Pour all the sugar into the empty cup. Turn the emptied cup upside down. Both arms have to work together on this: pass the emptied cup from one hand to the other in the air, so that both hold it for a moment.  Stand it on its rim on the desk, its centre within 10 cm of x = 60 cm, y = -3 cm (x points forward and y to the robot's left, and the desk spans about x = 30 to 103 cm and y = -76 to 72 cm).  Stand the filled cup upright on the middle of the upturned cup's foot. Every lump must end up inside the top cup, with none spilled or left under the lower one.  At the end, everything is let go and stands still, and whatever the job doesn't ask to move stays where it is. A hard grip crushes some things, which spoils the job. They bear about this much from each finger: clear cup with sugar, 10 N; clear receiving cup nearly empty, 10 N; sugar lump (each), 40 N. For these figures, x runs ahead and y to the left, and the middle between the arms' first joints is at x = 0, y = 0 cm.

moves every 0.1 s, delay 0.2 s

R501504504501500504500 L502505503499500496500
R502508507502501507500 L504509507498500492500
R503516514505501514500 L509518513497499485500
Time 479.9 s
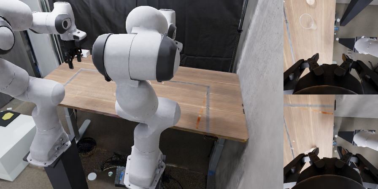C536 R525645484499600499475499403085e495559370 L405645518502600498476498403085e374558405

R503523520506501520500 L512526518496499479500
R504530523507501524500 L515533522495499475500
R503534525507501526500 L516538523494500474500
R503535527507501527500 L517540523494500474500
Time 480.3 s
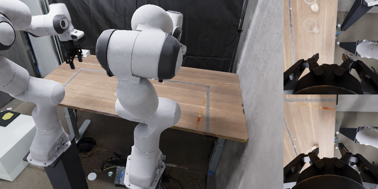C536 R527648488484599506473501404085e498557375 L407648522520598496477500403085e373556411

R502535528507501527500 L517540524494500474500
R503534530507501526500 L517539525494500474500
R505533531507501525500 L517538527494500474500
R507534533507501524500 L516539530494500475500
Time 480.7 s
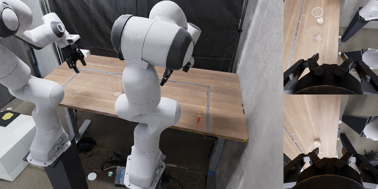C536 R527657493458590514471501404085e507553386 L412658527546588490478501402085e372553425

R508536534507501524500 L515541532495500476500
R509539533506500522500 L515544531494500478500
R509542533505500521500 L514547531494501480500
R509541531504499518500 L513546530495502483500
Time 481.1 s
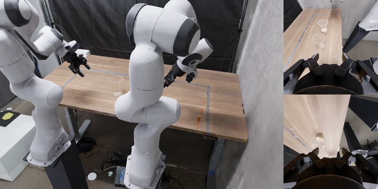C536 R529666501438575523467502406085e514552404 L417668534569572488481502402085e376552445

R509542531504499517500 L513548531496502484500
R509543531505498517500 L513549531496502483500
R510544531505499517500 L512549530496502483500
R511545529505499517500 L510550529496501483500
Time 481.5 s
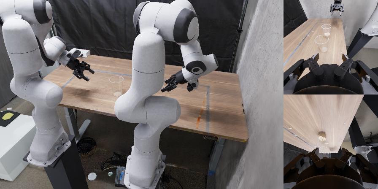C536 R530676509426562528466501406085e518555427 L422679541580558486482501402085e386556468

R512543526504499516500 L509547527496501484500
R510538524504499514500 L508542524497501485500
R508532521504499512500 L507535520498501487500
R505523518504500510500 L506526517498501490500
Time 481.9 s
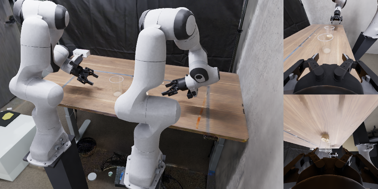C536 R533687515418549530465500406085e522564447 L425691547588544484482500402085e393567487

R504517515504500509500 L505520514499501491500
R503513513503500508500 L505516512499501492500
R503510511503500507500 L504513510499500492500
R502509510503500507500 L503512509499500493500
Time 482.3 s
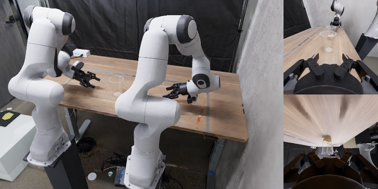C536 R534694518415542531465499406085e527572457 L426698551591538483482499402085e394575497

R502509510503500506500 L503512508500500493500
R502509509503500506500 L503512508500500494500
R502509509503500506500 L503512508500500494500
R501507507503500505500 L502509506499500495500
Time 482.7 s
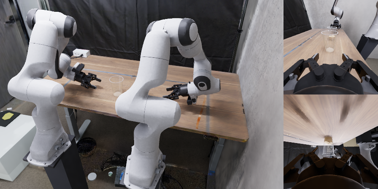C536 R535696520413539532465499406085e529576460 L427700553593534483482500402085e394580501

R500505506502501504500 L501507504500500495500
R500503505502501504500 L501504503500500496500
R499501504502501504500 L501503503500500497500
R500500504502500503500 L501502502500500497500
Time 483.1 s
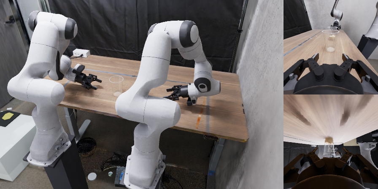C536 R535698521413537532465499406085e530579462 L427702553593532482482499402085e394582503

R500500503502500503500 L501502502500500497500
R500501503 L500502502
R500501502 L500503501
L500502501
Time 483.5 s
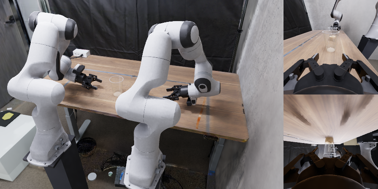C536 R535697522412535532465500406085e531580462 L428702554594530482482500402085e393583503

hold
hold
hold
hold
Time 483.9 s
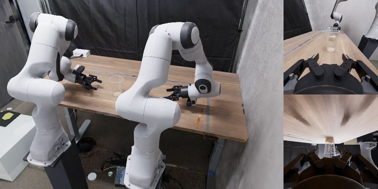C536 R535698522412534533465500406085e532581463 L428703554594529482482500402085e393584504

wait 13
R488503504 L511502497
R476507509 L522504495
R464511514 L535508492
R456515518 L543512490
R462516515 L538513491
R462517515499501497500 L536513491500499503500
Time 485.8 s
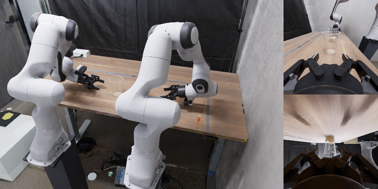C536 R528699526411532532466500406085e530581464 L435703553595527482481500402085e395584504

R463517515499502497500 L534513493501499503500
R471515512499502497500 L525511495501498503500
R472513511499501497500 L525510495501498503500
R474512510499501497500 L524509495501499503500
